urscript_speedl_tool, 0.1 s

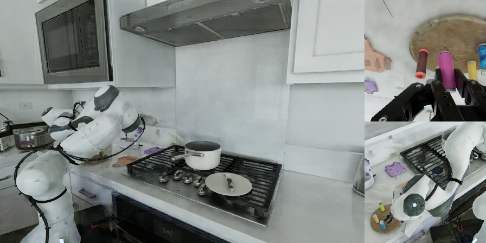R -606 369 1138, 27 79 55, -94 12 31, 20. Camera 465, 0 17 99, 100 1 0

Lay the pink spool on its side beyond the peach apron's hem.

speedl(in_tool([-0.056, -0.081, 0.018, 0.02, 0.33, -0.53]), a=5)
rq_move(255)
